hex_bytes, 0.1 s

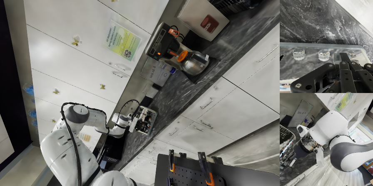R -640 388 693, -7 99 12, -85 0 -53, 0. Camera 494, -39 21 90, 47 88 0

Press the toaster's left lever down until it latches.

80480081B800800800FF2
